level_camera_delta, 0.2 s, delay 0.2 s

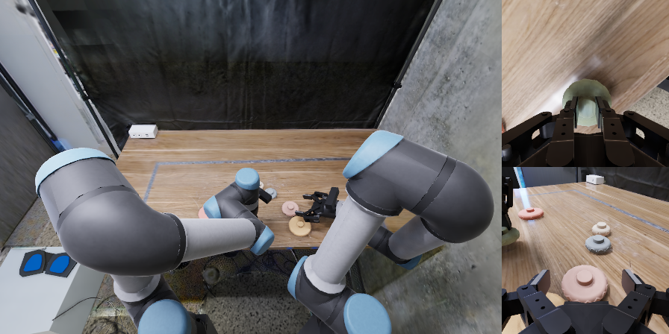R 212 864 578, -80 41 43, 47 0 88, 85. L -9 869 489, 0 100 1, 73 1 -68, 20. Camera 930, 0 74 68, 100 0 0

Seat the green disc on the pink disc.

R500500500500500500500 L501494501500500500480
